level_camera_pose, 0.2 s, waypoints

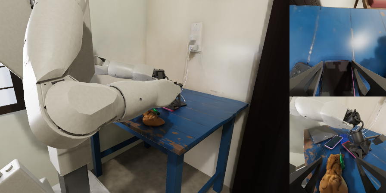R 58 260 852, -18 32 93, 98 0 19, 89. L 189 383 976, 46 75 -47, -70 -1 -72, 75. Camera 411, 0 31 95, 100 0 0
R515565463482532593598500519089 L547596494546575453430499428075

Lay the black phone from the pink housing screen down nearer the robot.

R515565463482532593598499519090 L547596494546575453430499428035
